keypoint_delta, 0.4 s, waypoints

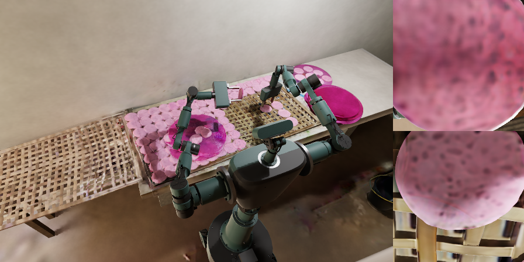R 505 1110 1216, 0 100 0, 86 0 52, 79. L 245 882 1043, 99 7 15, -10 -50 86, 66. Camera 1182, 0 76 65, 100 0 0

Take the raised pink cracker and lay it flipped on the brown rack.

R500500500496500498504500502 L502500518487482515506459517
